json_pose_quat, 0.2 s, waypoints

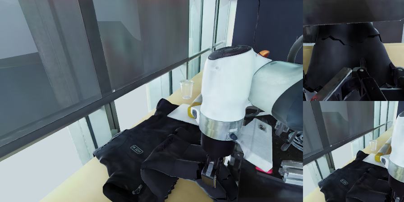R 389 266 61, 0 1 -100, 0 100 0, 35. Camera 341 578 444, 54 -73 -41, -82 -56 -9
{"arm": {"position": [0.389, 0.266, 0.061], "rotation": [0.001, -0.002, 1.000, 0.003], "gripper": 0.035}}

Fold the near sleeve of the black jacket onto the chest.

{"arm": {"position": [0.385, 0.266, 0.059], "rotation": [-0.001, -0.001, 1.000, 0.002], "gripper": 0.000}}
